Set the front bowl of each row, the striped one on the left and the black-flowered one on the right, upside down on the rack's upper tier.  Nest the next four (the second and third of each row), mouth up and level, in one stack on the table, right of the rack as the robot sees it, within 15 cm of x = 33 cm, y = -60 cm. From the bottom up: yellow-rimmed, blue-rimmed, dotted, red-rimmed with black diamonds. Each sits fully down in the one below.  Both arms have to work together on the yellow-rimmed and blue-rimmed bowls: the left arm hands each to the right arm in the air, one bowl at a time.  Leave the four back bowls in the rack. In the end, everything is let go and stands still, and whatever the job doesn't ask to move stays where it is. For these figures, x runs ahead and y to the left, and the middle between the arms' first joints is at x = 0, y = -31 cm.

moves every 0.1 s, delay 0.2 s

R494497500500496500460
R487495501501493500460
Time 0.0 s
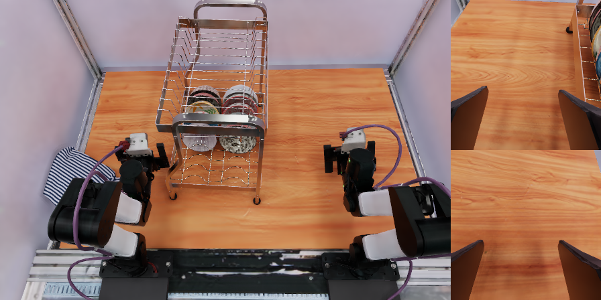C560 R589726382516536592596474493087 L433714384492512599600502508087

R476490501502486499467
R467485503503481499493
R458482502503476498500
R454482502503473498500
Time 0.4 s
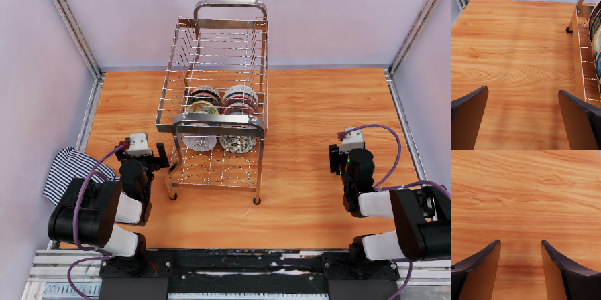C560 R585725382510536593597475499044 L433714384492512599600502508087

R451481502503471498500
R450480504503471498500
R448476506504470498500
R446471508506470498500
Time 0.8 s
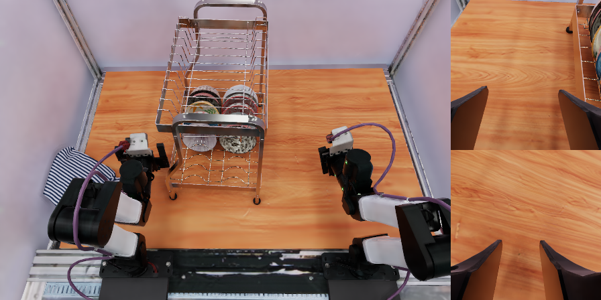C560 R573721381488534593594474522043 L433714384492512599600502508087

R461474507506478499500
R461475505506478499500
R459474505505477499500
R465475506505480499500
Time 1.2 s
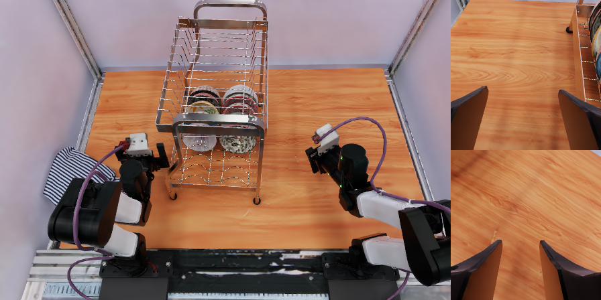C560 R560717381466533588586473544043 L433714384492512599600502508087

R461473507506478499500
R459476505505477499500
R465481503504481499500
R461479504504479499500
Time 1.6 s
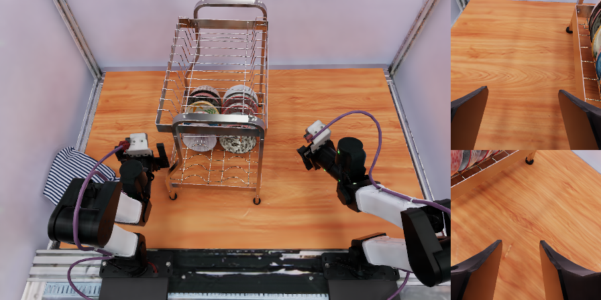C560 R551712382450531581576471558043 L433714384492512599600502508087

R459478503505477499500
R466480504504481499500
R462479504505479499500
R462480503504478499500
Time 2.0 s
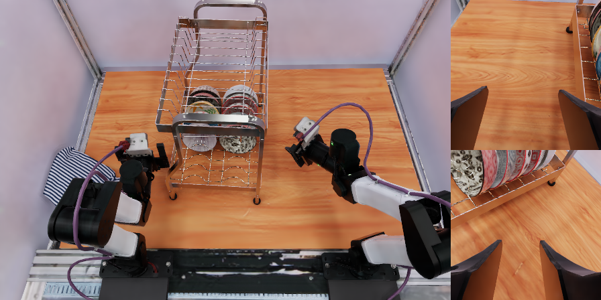C560 R541708383436530571564469571043 L433714384492512599600502508087

R467482503504481500500
R468483503504482500500
R472485502504484500500
R472485503504484500500
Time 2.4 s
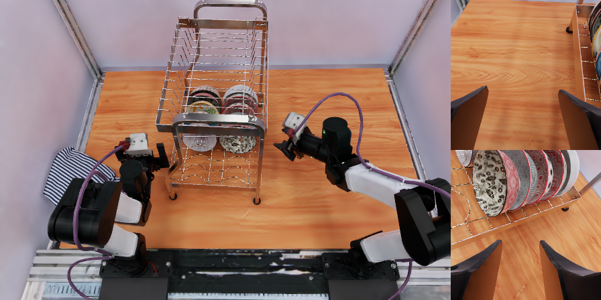C560 R532704384425529559550468580043 L433714384492512599600502508087

R476485504504486500500
R479486503503488500500
R482488502503490500500
R483489503503491501500
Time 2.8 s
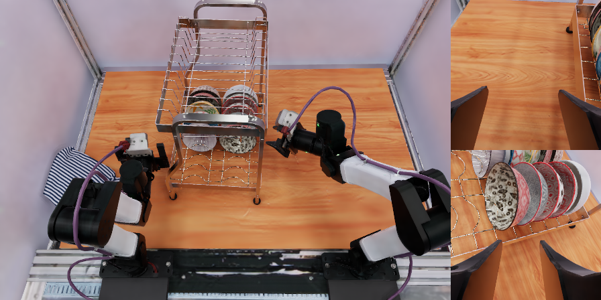C560 R525703385418528550540466585043 L433714384492512599600502508087

R484490503503491501500
R485490503503492501500
R484488504503492501500
R486487503503492501500
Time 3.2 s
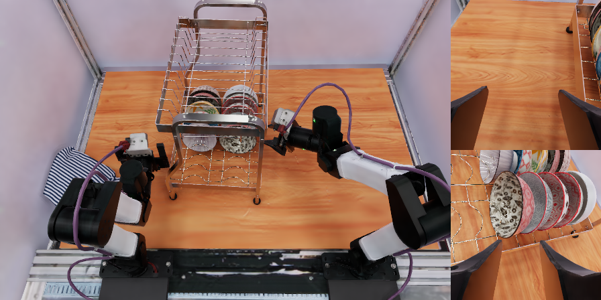C560 R522702385415528545535466587043 L433714384492512599600502508087

R489489503503494500500
R492491502502495500500
R494493501502496500500
R494492501502497501500
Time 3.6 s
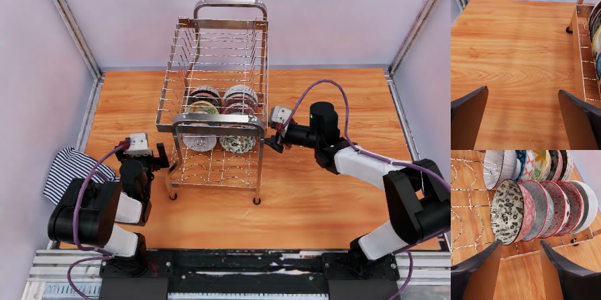C560 R520701386413527541531465588043 L433714384492512599600502508087

R494492502502497501500
R495493502
R496495501
R499498500
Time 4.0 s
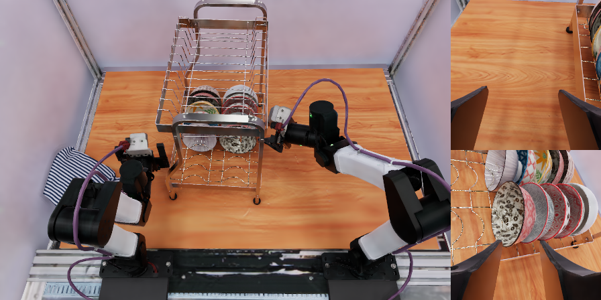C560 R519700386412527540530465589043 L433714384492512599600502508087

hold
hold
hold
hold
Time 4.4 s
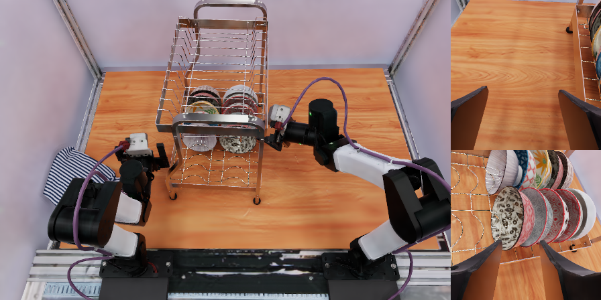C560 R518699386411526539528464589043 L433714384492512599600502508087

R496501502503501498500
R492503504506501496500
R487505507510501494500
R484505512514502492500
R484504516518503491500
R484500519521503491500
R486497521522504491500
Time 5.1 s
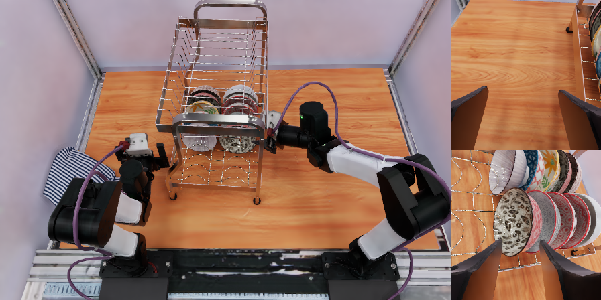C560 R514702385412529537524459588043 L433714384492512599600502508087

R487495522523504492500
R488494521522504492500
R489493520522504492500
R490492519521504493500
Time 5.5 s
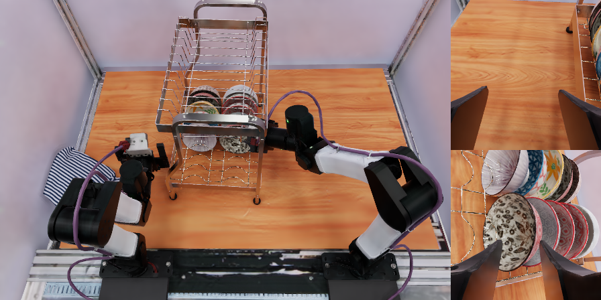C560 R507705388414532541517443580043 L433714384492512599600502508087

R491491518520504494500
R492491517519504495500
R493491516517504496500
R496489514514504497500
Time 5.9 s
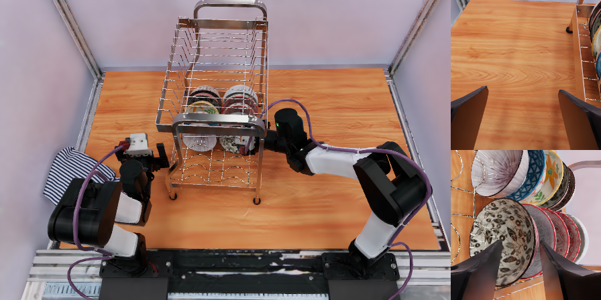C560 R503707391417533545511430570043 L433714384492512599600502508087

R496489514513504498500
R496488513513504498500
R496489512512503499500
R496491511512503498500
